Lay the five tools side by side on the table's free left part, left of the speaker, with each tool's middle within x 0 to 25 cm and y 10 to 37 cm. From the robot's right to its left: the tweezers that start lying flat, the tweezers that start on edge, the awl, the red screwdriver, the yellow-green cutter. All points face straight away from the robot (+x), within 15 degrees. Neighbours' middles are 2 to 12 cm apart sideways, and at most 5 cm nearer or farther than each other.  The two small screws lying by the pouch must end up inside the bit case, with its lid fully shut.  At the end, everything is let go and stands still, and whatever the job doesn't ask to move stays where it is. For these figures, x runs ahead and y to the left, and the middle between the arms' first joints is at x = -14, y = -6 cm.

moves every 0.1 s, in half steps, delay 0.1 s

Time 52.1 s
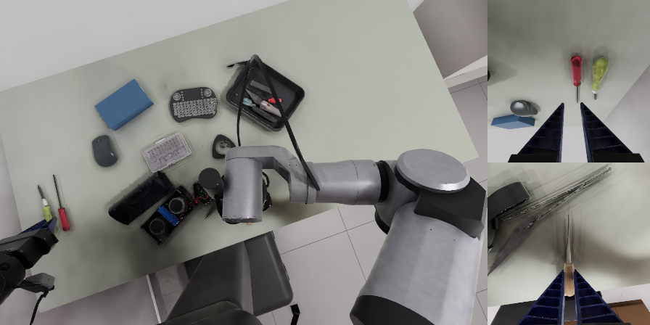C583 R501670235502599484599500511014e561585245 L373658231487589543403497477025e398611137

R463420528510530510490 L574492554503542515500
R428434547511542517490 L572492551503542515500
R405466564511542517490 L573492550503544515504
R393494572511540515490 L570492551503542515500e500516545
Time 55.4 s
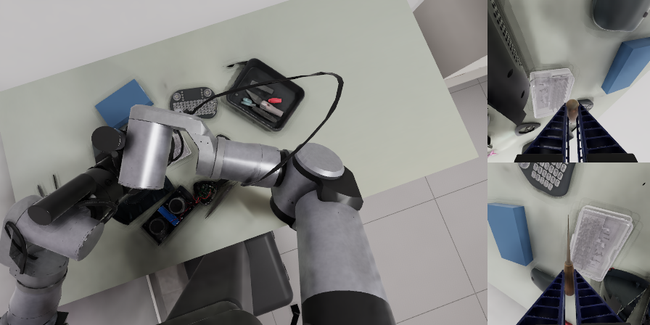C583 R436657278470593523560537429014e524598250 L430658273507586551440463571017e396616179

L500500498500500500483
R498500500500500500516
R498500500500500500516
R498500500500500500512
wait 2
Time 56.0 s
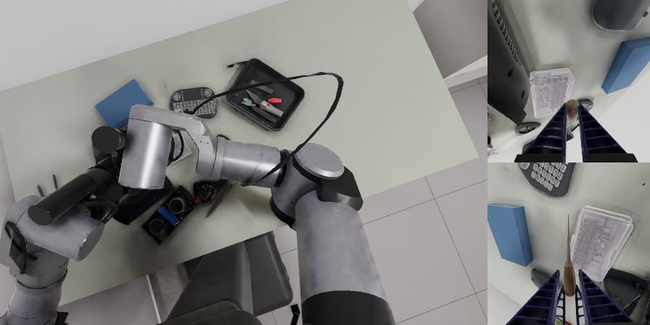C583 R436657278470593523560537429029e524598250 L430658273507586551440463571017e396616179

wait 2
R506476491 L487502493498492498490
R515454481 L475502484499484496490
R525458479502466492500 L451502470498472491490
R537474480502432482500 L438504459497462487490
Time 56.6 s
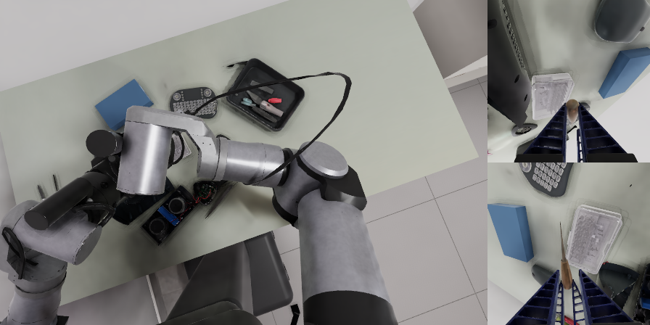C583 R439652275470593521565536433029e525597252 L427658270505586551433465565017e396616175

R553486485503422478500 L418506448498452483490
R561496483503420476500 L407506440498444481490
R561500483503422476500 L400506436496440481490
R557502482503422476500 L402506434497442479490
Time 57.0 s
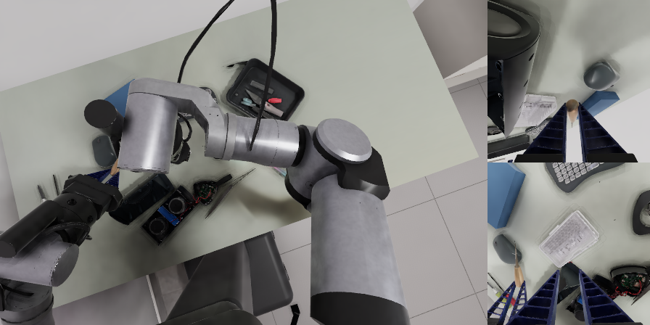C583 R450650271477597507596524482029e529588258 L409659259497587550410476536017e397617161

R557502484503420476500 L402506436497442479490
R557502484501420476500 L402506436496440481490
R559504485501420476495 L406508435496440481490
R559506485503420478495 L408512434496442481490
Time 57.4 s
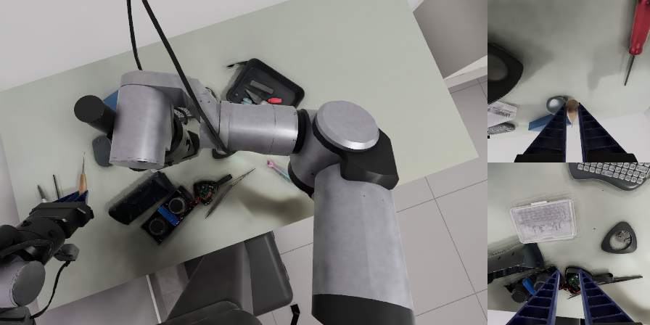C583 R462650268493600500590506542028e528581262 L389661246490589544401492494017e400617150

R557508482502418484500e511462515 L438532441491460486490e498492475
R558508480499416487500e521460515 L467548449486476489490e485492484
R561510483499416487500 L490550463485490493490
R558512479498416489500 L500544473487498495490
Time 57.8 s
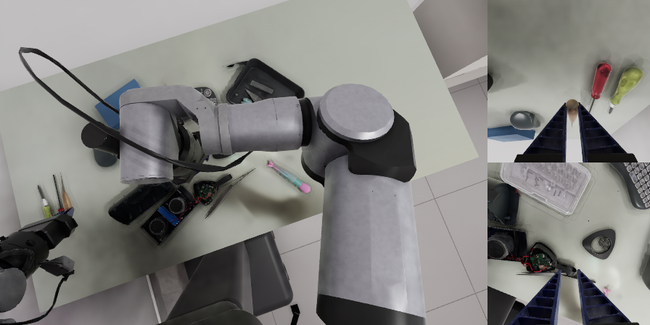C583 R474652264505600500548498588025e530575265 L378668234488593535405500468017e401615145

R560512479498416491500 L506532485491500496490
R560512479498416489500 L504520491
R563516477498418489500e531474501 L502508498498500500514e484494496
R563520476498416489500e535474500 L500504498498500500509e480492497
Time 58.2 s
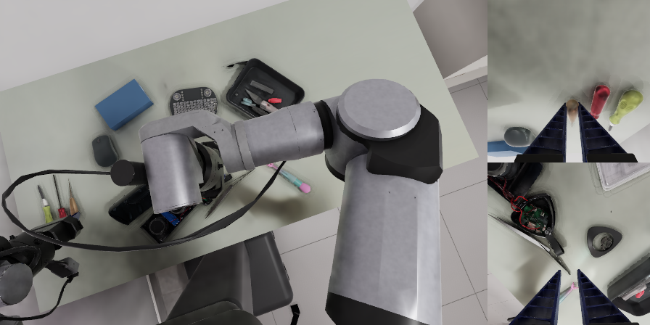C583 R487655261511599504486497599025e537572265 L379673231490595530405501467018e400615145

R552528481498438491495 L500500500500502500506
R539534482497460495495
R527532490498480498500
R519530488
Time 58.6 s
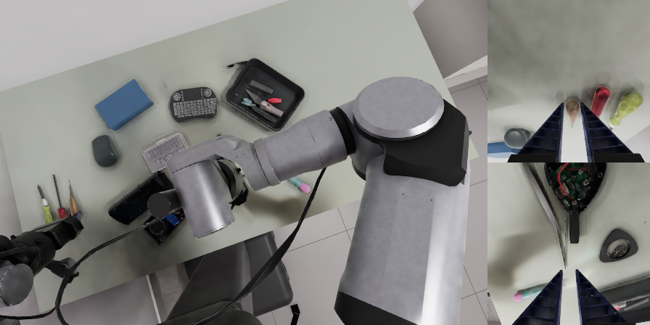C583 R496660258513599509447499585020e542569264 L379673231490595530405500468026e398614144

R510518494
R505508495
hold
hold
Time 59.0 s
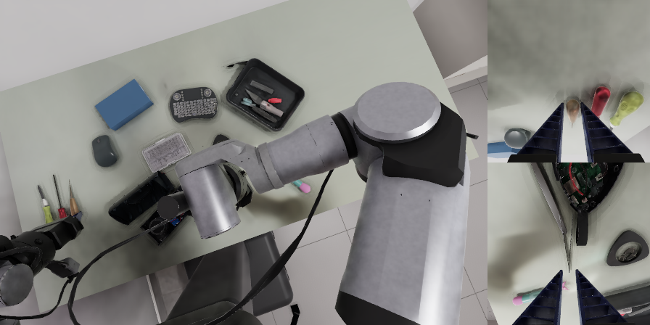C583 R497663257513599509447500585020e543571263 L379673231490595530405501468026e398614144

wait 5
R500512500 L498484500
R500524502 L498468502
R502534500 L493450515507500504500
R502540500 L488440524517500506500
R502534498 L487448522517498506500
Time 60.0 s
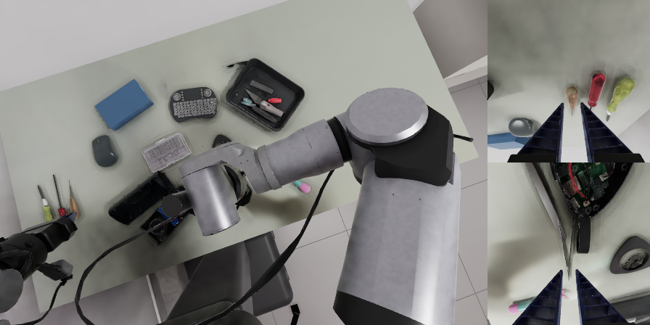C583 R497669257513599509446499584020e543573262 L378666233489594533405500468026e397614144

R502526500 L488462516513498505500
R502516500 L493474511509500504500
R502508500 L495484505506500501500
L497492503
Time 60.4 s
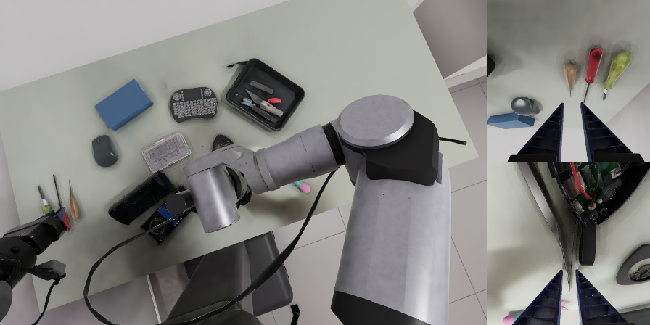C583 R497673257513599508446500584020e542576262 L376659236487590541405500468026e397614142

L498498502
hold
hold
R500500500500498500480
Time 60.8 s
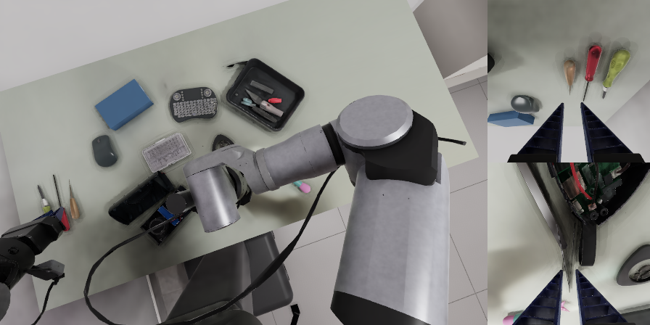C583 R497674258513599508446500584020e542576261 L376658236487590542405501468026e397613142

R500500500500498500480
R500500500500500500494
hold
hold
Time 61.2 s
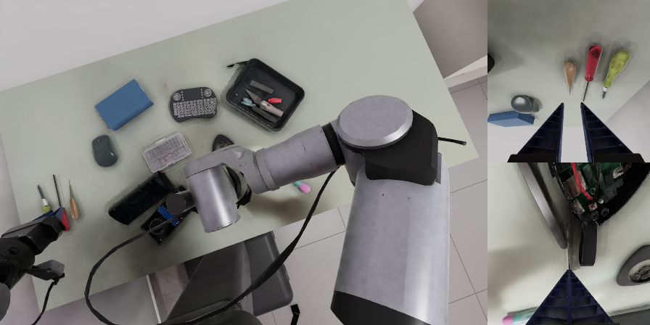C583 R497674258513599508446500584001e542576261 L376658236487590542405501468026e397613142

hold
R504486501 L511498507501506504500
R505474503 L522496513501512506500
R505446507502518502499 L540496522500520508500
R505424507501534504499 L547494527502526511500
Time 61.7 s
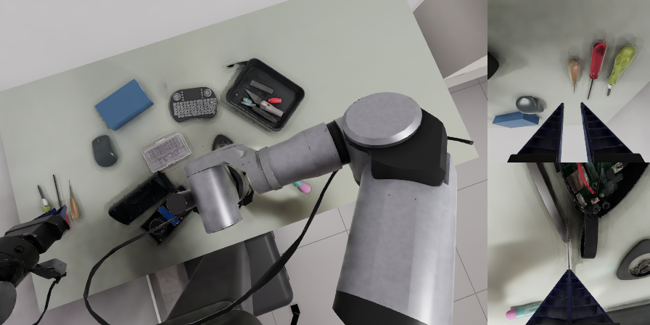C583 R499670257514599508449500586001e543574262 L379658238486589542404497474026e397614143

R485422513502558509499 L554494531502530511500
R468430515504580511499 L552494531502528511500
R435456526503588513499 L552494531502528511500
R408478536503588513499 L552494531501530513500
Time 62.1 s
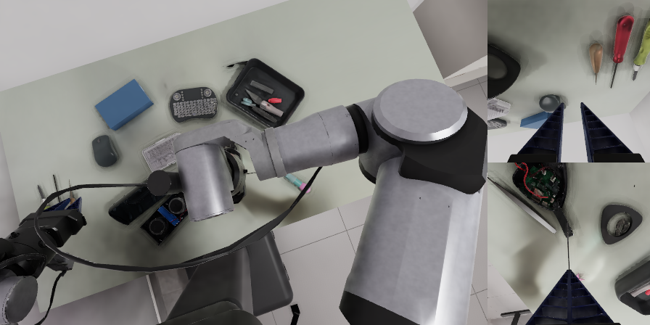C583 R495656259510599503496498600001e544569263 L389657244487588546401489494026e396614146

R399488538502588511499 L552494531501530513500
R399492538502590511499 L552496531500528510500e507510530
R403498537501590513499 L551496530500528510500e509510533
R408500534498588516499 L554496531502528511500
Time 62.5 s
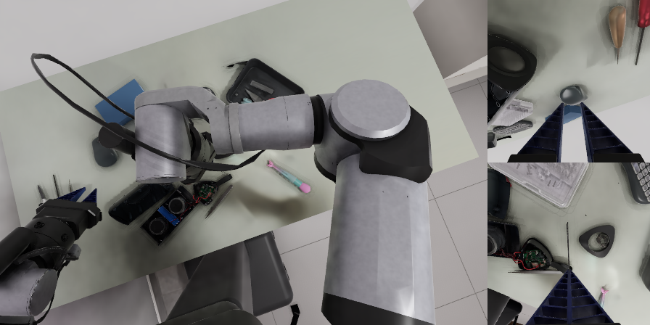C583 R474654266502600500560499580001e533573265 L400656250490587549403480515026e395616152

R419502531497586522499 L553496529501528513500
R428504527496586526499 L555496529500528510500
R431508523494586527499 L552496531500528510500
R429508523494584527499 L552496531501528513500
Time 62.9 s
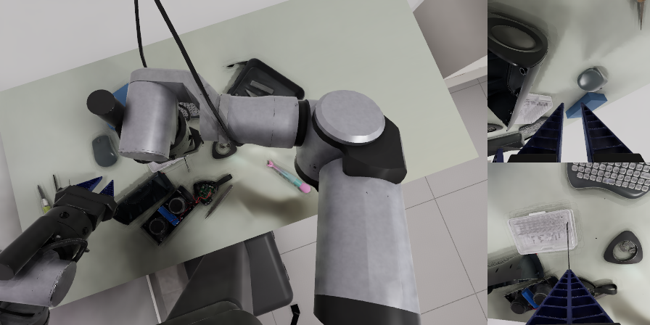C583 R457655272486599501596514526001e528579263 L410655256493586551410472534026e395617159

R431508523494584527499 L553496529501528513500
R431508523496584528499e493558468 L553496529500528510500
R441506517497570524499e489556467 L544496524500524508500
R449504509496558519499 L538496521500520508500
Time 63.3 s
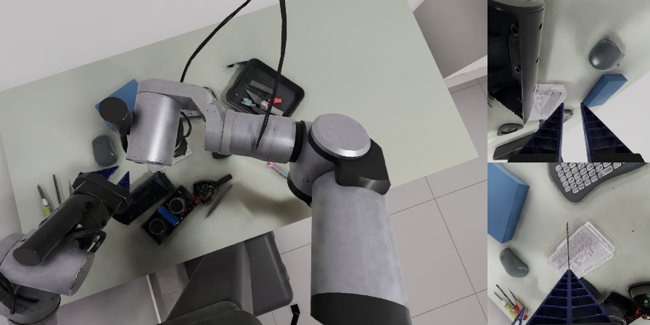C583 R442657278470595513588532464001e528588258 L421654262496585553422464551026e395617167

R465502510497540514499 L527498515501514506500
R476502505498522510499 L518498510501508504500
R490500506499512504499 L507500504
L504500501
